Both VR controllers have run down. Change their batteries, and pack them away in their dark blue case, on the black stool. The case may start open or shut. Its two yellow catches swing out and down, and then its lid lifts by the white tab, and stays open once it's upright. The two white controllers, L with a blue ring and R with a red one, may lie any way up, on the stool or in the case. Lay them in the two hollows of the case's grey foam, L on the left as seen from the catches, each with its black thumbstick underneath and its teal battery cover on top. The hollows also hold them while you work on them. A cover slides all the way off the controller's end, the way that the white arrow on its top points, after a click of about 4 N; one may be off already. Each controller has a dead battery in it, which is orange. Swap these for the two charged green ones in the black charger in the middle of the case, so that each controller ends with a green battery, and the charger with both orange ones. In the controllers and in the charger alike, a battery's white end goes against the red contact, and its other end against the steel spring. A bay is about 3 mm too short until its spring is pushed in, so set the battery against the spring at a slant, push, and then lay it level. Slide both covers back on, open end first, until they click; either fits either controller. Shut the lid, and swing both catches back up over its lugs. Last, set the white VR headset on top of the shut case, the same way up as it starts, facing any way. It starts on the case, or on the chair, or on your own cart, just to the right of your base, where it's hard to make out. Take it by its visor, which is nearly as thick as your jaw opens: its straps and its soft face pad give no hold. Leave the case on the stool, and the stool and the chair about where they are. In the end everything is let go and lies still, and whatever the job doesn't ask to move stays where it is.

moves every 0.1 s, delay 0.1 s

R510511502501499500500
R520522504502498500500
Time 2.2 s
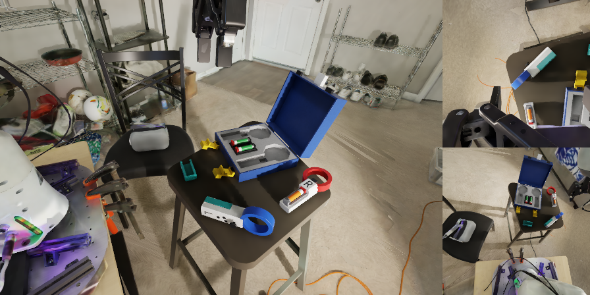C540 R498532334497596472463525590087e386456323

R528531506502497499500
R533538506503497499500
R534540506504496500500
R533539506504496500500
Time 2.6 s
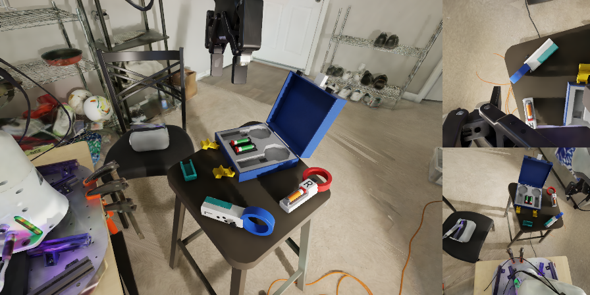C540 R506541336499596473462524589087e392456325

R533537507505496500475
R534536508505496500475
R535533507505496499477
R537533507505496499487
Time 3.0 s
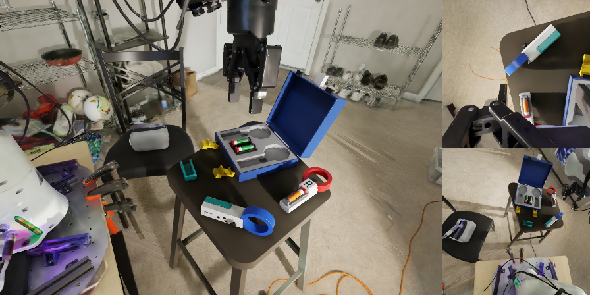C540 R514553337500597476459522589066e401456328

R538534507505496499500
R537533507505496500500
R538534506504496500500
R540535506504496500500
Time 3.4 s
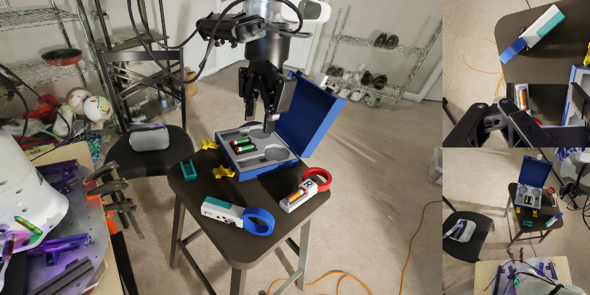C540 R523563340501598479457519588062e411459331

R539534506504496499500
R540535505505496499500
R540535505505495499500
R539534504505496499500
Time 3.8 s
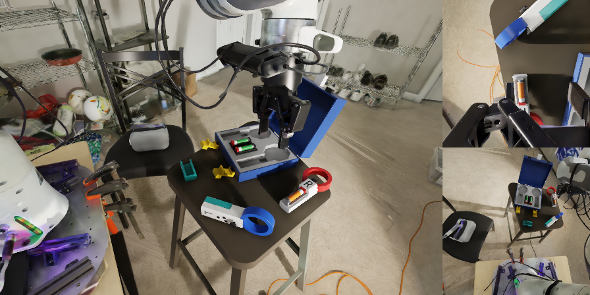C540 R532574342502598482454517587062e422463335

R540535505504496499500
R541535506504496499500
R540535507504495499500
R541536507505495499500
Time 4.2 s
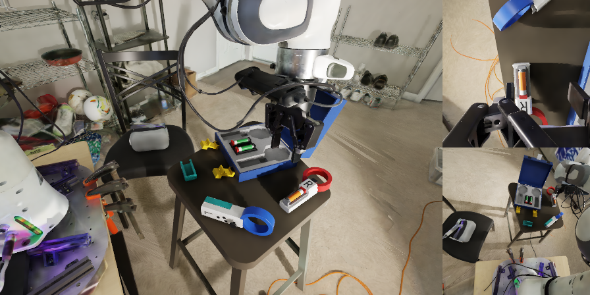C540 R542585343503599484451515586062e432469337

R541536508505496499500
R540535508505496499500
R538533507505496499500
R535530507505496499500
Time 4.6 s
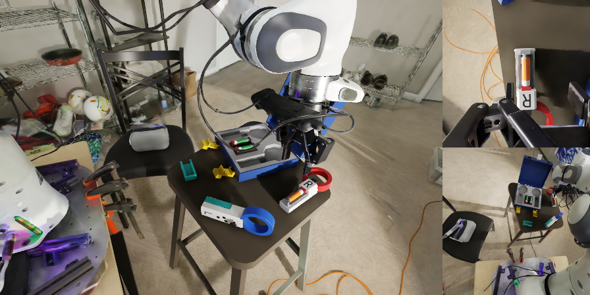C540 R551595345504599487449513585062e442476339

R531525506504496499500
R527521506504497499500
R522515505504497499500
R517512504504498499500
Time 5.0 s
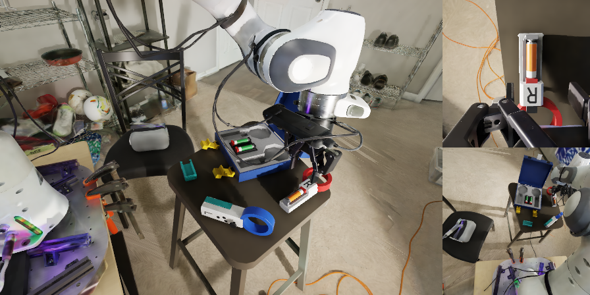C540 R557602346504599488447512584062e448482340

R513511503503498499500
R510510502503499499500
R509510502503499499500
R508510502503499499500
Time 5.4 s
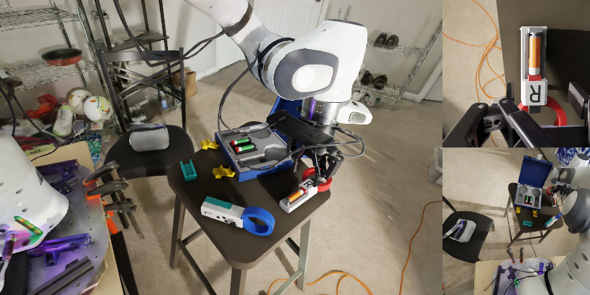C540 R558605346504599489447512584062e450485340

R508510502503499499500
R508509502503498499500
R507506502503499499500
R507503502503499499500
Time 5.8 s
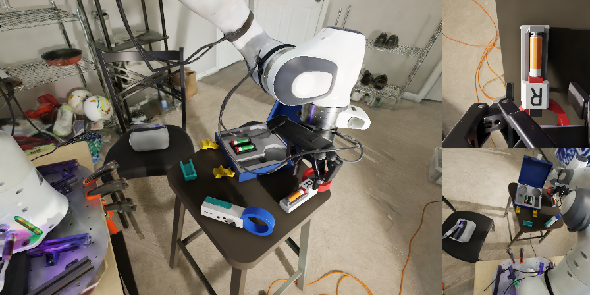C540 R559608346504599489447512584062e452486341

R506501502503499498500
R506500502503499498500
R505500502503499499500
R503501501
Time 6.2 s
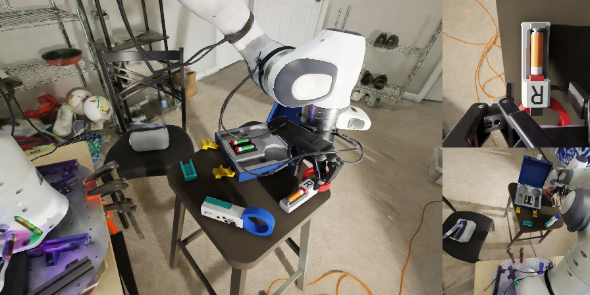C540 R560608346505599490447511584062e452487340

R503501500
R502501500
hold
hold
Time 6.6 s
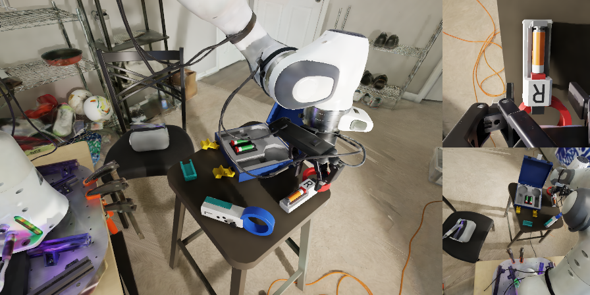C540 R560608346505599491446510584062e452487340

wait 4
R501505500
R502511500499500499500
R503516500
R504519500498500499500
R503518500
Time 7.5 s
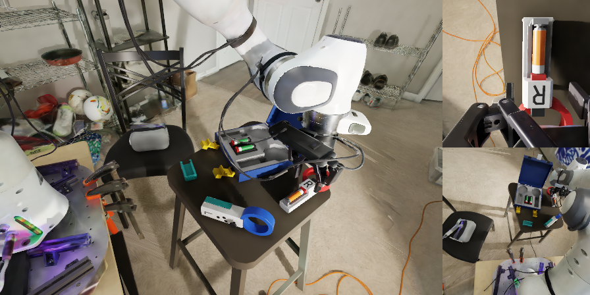C540 R561612346506599491446510583062e454489340

R504515500
R504511500
R503508499
R502506499
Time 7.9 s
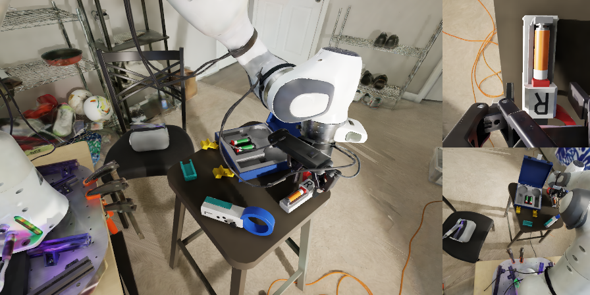C540 R561616346506599491446511583062e455492340

R502506499
R502504499
R501502499
R501500499498501499482
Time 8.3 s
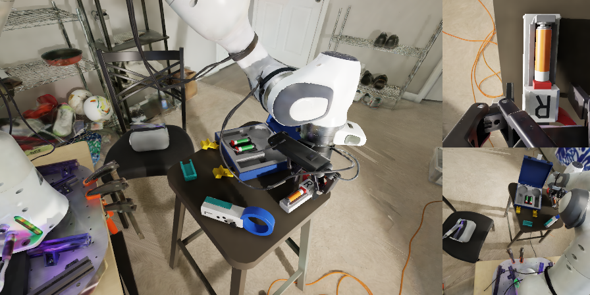C540 R562618346506599491445511583062e456493340

R501499499498501499482
R501499499498501499485
R500499499498501499495
hold
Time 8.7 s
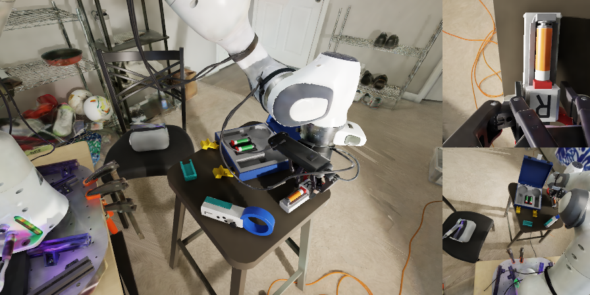C540 R562618347506599491445511583044e456493341

R500500498
R499500497
R499500497
R499500497
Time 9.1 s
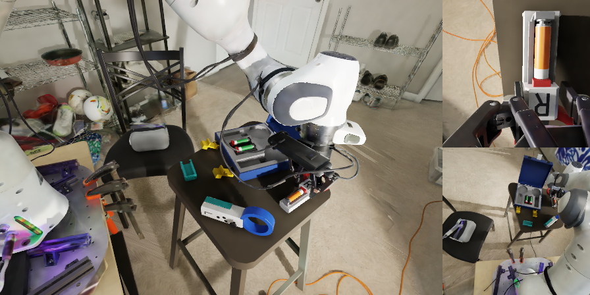C540 R562618347507599490446512583044e456493341

R499500498
R499500498
R499500499500500500460
R499500500500500500460
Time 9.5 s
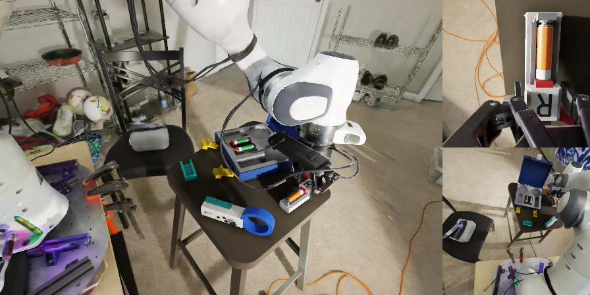C540 R562618346507599489446513583042e456493341

R498500500500500500460
R498500500500500500465
R498500500500500500465
R498500500500500500465
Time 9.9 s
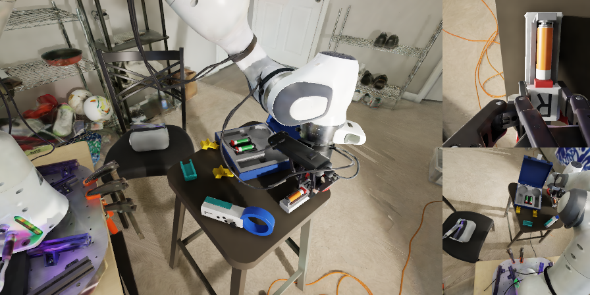C540 R562618346507599489446513583035e456493341

hold
hold
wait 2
R494483499
R490465497
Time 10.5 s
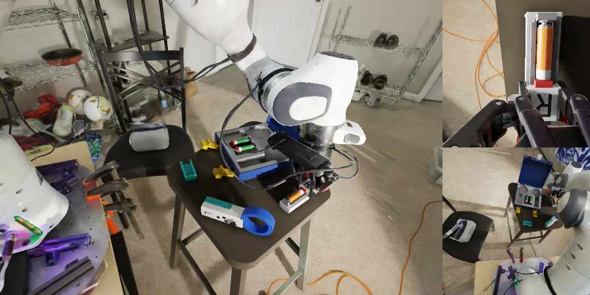C540 R562618346507599489446513583035e455491341

R487447496
R485433495
R476433505501502502490
R468440516502504503490
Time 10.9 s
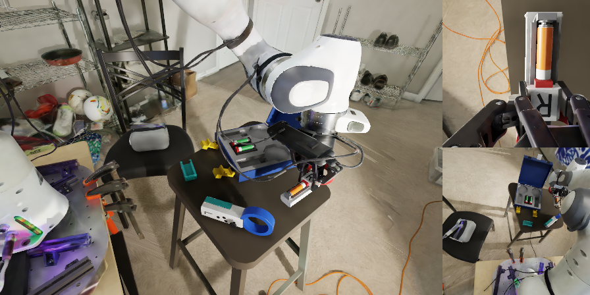C540 R560605345509599489447514584035e450485340

R463460528503506504490
R462477537504507505490
R465488537504507505490
R467493539505507505490
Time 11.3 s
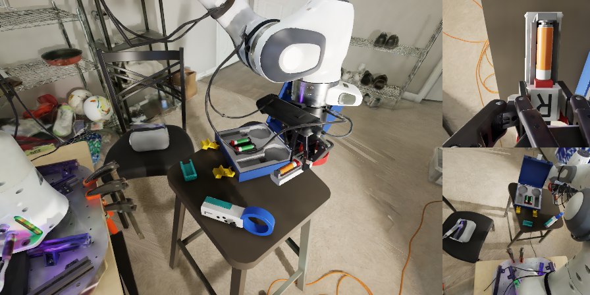C540 R552597354507599491452512587035e443478341

R468493540506508504490
R471491539507508504490
R471490540507508504490
R472489542507508503490
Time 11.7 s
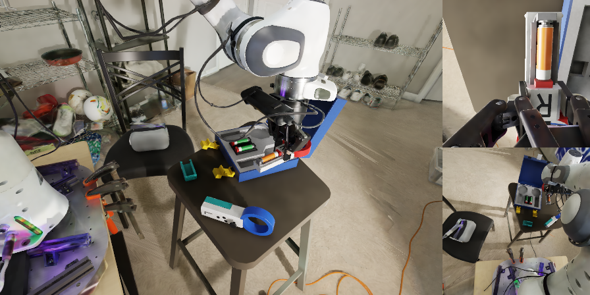C540 R543599365504600493458508590035e440476344

R476489536507507503490
R480496531506506503490
R486503524506505502490
R491503517505504501490
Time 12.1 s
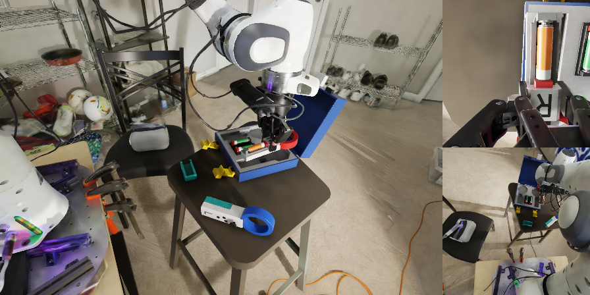C540 R536600373501600496463504593035e438474345

R497506512505503501490
R501507509504502501490
R504508509504501500490
R505506509504501500490
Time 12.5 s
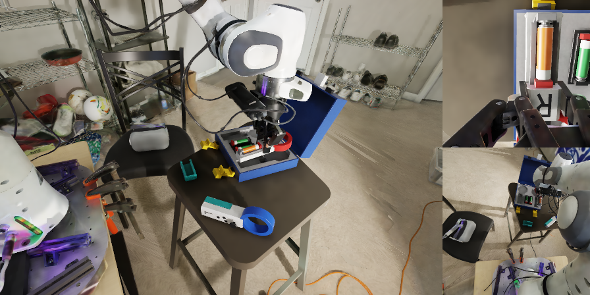C540 R534604374500600497464503593035e438475346

R505506509504501500490
R506505510504501500490
R506503510504501500490
R506503510504501501490
